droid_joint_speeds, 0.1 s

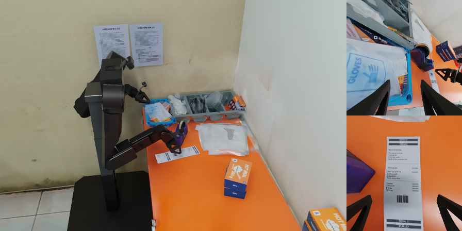R joints 7 8 16 -115 -4 -7 73, 336 -142 63, 53 11 -84, 20 -98 0, 99. L joints -37 3 35 128 67 -17 -60, 199 252 156, 81 -40 -42, 0 -72 69, 44. Camera 120 -1542 1262, 11 82 -56, 99 -14 0

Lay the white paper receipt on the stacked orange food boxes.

[0.10, -0.01, 0.02, 0.29, 0.00, 0.00, -0.35, 0.00, -0.01, 0.00, 0.00, 0.00, 0.00, 0.00, 0.00, 0.54]
